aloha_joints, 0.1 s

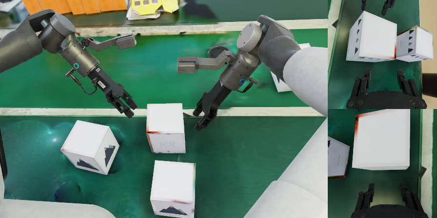R joints 100 39 -127 -64 57 3 73, 449 -195 84, -22 50 -84, 98 10 -20, 49. L joints -89 22 102 -60 -67 39 -72, 437 -19 138, -35 -65 -67, -86 -7 51, 50. Camera 7 -198 703, 60 13 -79, 10 -99 -8
[-1.546, 0.386, 1.774, -1.047, -1.169, 0.684, -1.252, 0.69, 1.754, 0.688, -2.225, -1.113, 0.997, 0.050, 1.279, 0.68]

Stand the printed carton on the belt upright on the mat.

done
